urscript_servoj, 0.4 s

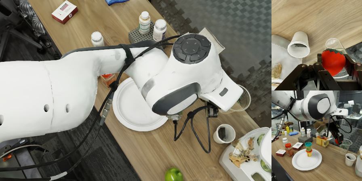R joints 3 41 -14 -84 -3 145 30, 799 -138 150, 34 -21 -92, 57 82 3, 38. Camera 468 -210 833, 20 32 -93, 84 -54 0
servoj([0.0461, 0.7154, -0.2382, -1.4630, -0.0546, 2.5360, 0.5256])
rq_move(137)

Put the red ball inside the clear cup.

servoj([-0.0287, 0.8584, -0.1738, -1.2409, -0.0561, 2.5573, 0.3556])
rq_move(255)
